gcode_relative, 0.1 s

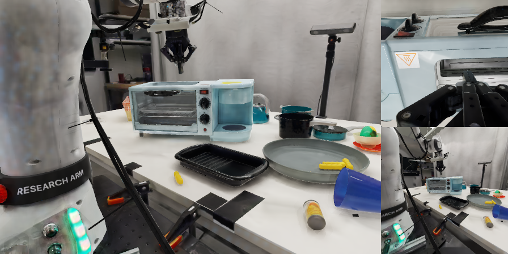R 510 258 257, 20 12 -97, -49 87 1, 0. Camera -76 -405 286, 66 70 -26, 72 -69 -4

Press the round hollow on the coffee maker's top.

G91 G1 X11.9 Y-8.2 Z0.4 A-0.7 B0.9 C0.2 S0.3
